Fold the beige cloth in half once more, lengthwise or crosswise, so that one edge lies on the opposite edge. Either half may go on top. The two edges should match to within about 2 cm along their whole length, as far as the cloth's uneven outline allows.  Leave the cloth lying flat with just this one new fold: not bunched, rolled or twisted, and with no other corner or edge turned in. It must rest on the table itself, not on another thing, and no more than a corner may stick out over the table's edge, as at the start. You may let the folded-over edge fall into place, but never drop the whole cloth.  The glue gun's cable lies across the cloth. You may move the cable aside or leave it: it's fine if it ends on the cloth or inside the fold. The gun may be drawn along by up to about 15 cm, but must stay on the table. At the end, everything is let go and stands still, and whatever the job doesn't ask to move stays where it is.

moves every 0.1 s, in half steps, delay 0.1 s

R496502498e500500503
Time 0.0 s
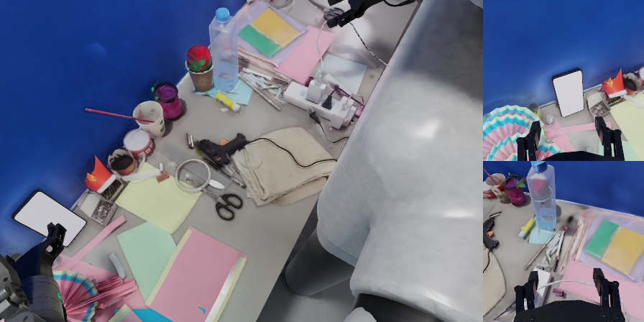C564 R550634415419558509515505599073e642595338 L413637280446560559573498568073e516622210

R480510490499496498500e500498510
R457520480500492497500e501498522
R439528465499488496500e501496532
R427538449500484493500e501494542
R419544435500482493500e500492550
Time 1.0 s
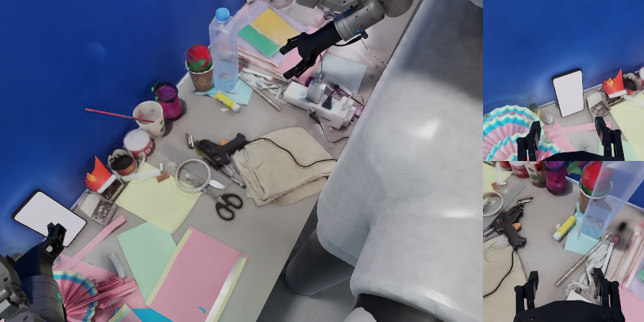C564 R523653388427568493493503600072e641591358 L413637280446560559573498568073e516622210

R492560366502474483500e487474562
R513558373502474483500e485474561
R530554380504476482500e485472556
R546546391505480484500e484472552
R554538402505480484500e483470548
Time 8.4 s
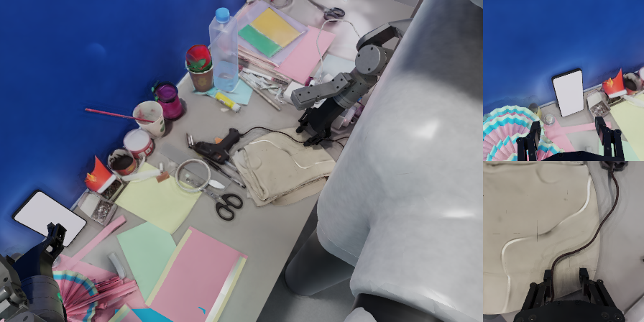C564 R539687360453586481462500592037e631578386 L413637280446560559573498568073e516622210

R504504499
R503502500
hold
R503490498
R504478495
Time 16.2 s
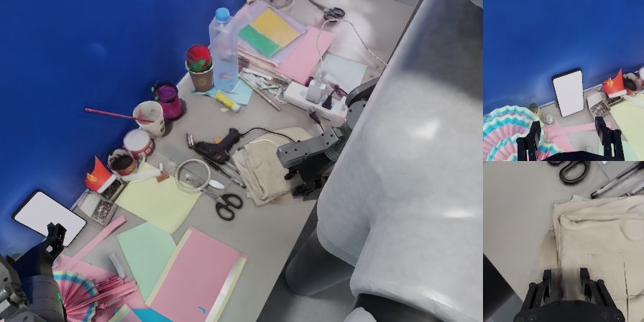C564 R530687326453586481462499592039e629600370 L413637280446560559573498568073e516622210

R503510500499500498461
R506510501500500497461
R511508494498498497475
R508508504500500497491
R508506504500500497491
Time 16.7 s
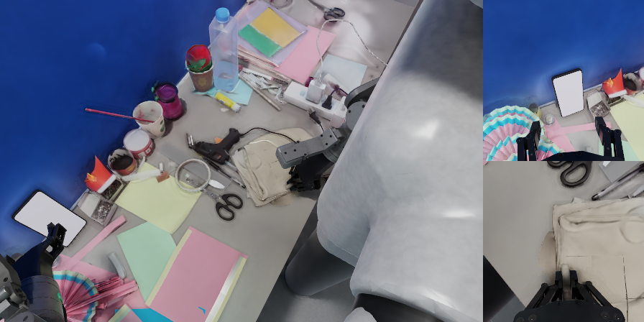C564 R529688326453586480461500592010e628600370 L413637280446560559573498568073e516622210

R508506504500500497491
R505504504
R505504504
R504504502
R504504502
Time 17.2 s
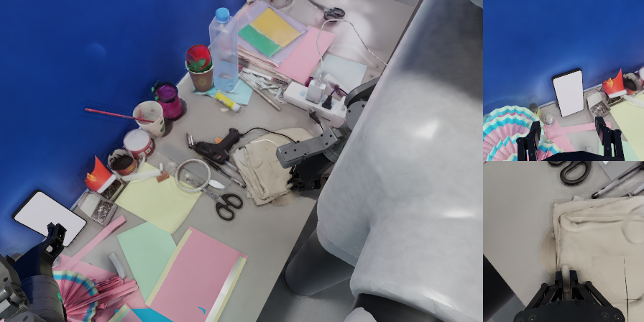C564 R530688326453586480461500592010e628600370 L413637280446560559573498568073e516622210

R504502502
R504502502
R504502502
R504502502
R504502502
R504502502
R504502502
R504502502
R504502502
R504490499498500497491
R504478499495500496491
R500470497493500498491
R494464495493500500491
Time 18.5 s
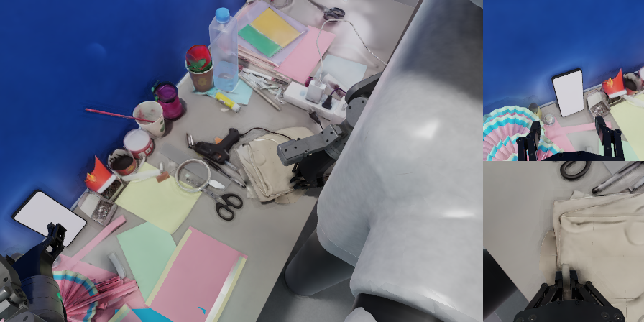C564 R532686326456587479462503592009e629599371 L413637280446560559573498568073e516622210

R492462493491500502491
R492472493494500502491
R492472496490500500491
R491466494483500498491
R488462501483500498491
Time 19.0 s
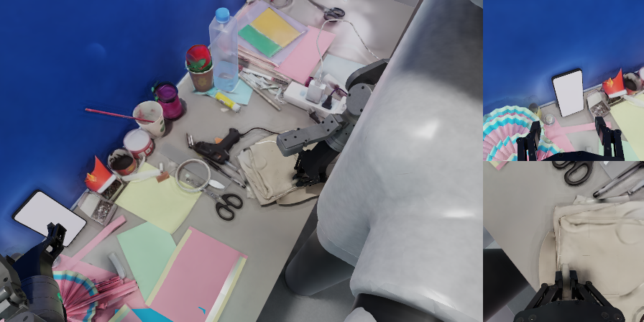C564 R532681326459587472462512592009e629596374 L413637280446560559573498568073e516622210

R487460502483500498491
R487472502490498500491
R486472505489498498491
R486468505482500496491
R481466514480500497491
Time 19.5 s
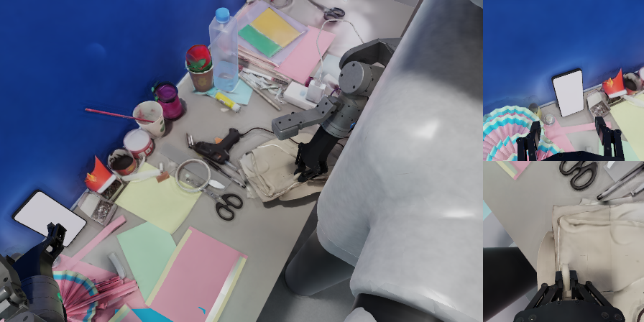C564 R532674326464584460463527589009e628594378 L413637280446560559573498568073e516622210

R484474512486500498491
R483480518489500498491
R483480518482500496491
R479480526482500496491
R479482526486500498491e479490528
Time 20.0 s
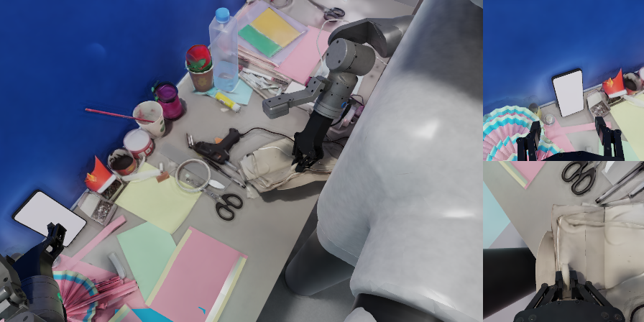C564 R530670330469579447466543584009e625593382 L413637280446560559573498568073e516622210

R479488526486500498492e478492527
R481492524486500498492
R479494526486500498492
R481494524486500498492
R482496523489500498492
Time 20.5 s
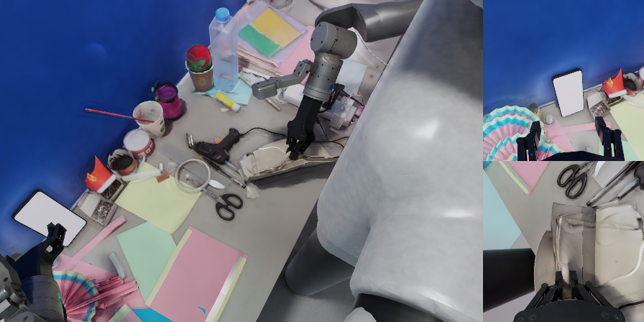C564 R527669336473573437469556577009e619592387 L413637280446560559573498568073e516622210

R483498520489500498492
R483498520486498498492
R480500523486498498492
R478502524489500498492
R478500521487500500491
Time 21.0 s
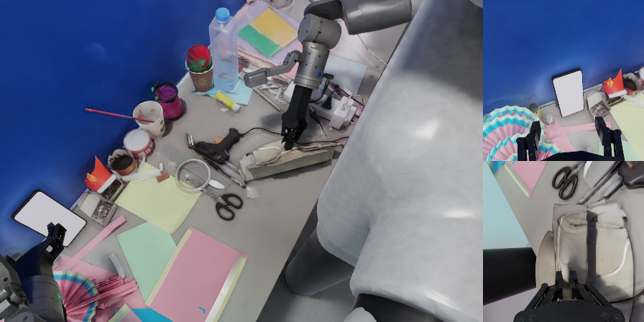C564 R525670343477566429472566570009e614594390 L413637280446560559573498568073e516622210

R482498513490500500491
R484502515490500500491
R485504514486498498491
R482508519486498498491
R479508518486500498491
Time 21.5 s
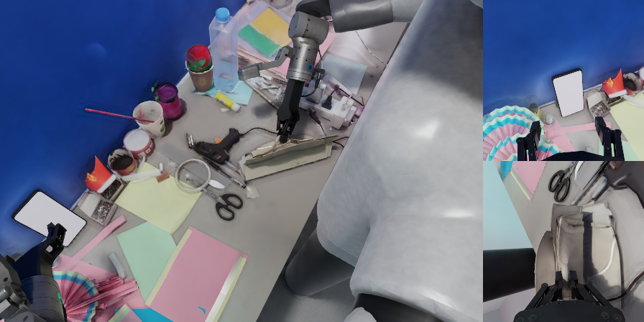C564 R523672348479559422475574562009e607597391 L413637280446560559573498568073e516622210

R482508519486500498491
R483510518490498500491e458502514
R482512516493498500491e459498516
R485514516494498499491
R485512514493498500491
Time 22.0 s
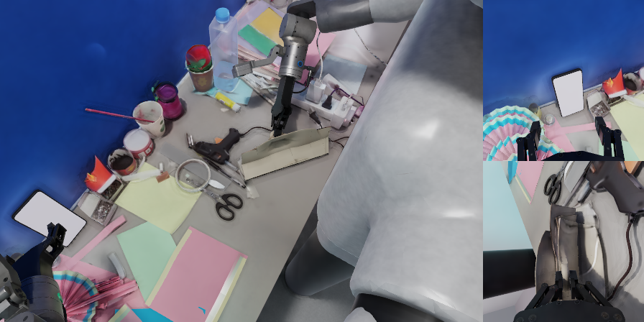C564 R520676354481552417479581555009e598599393 L413637280446560559573498568073e516622210

R486512511
R486512508
R488510504e477492512
R490510503e478488514
R495512506
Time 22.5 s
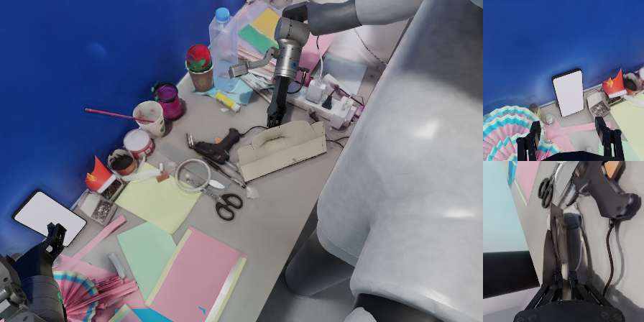C564 R518680357481549415479582553009e592600394 L413637280446560559573498568073e516622210

R494508502
R492500493500498503514
R492496493500498503511
R494494492500498503509
R494494492
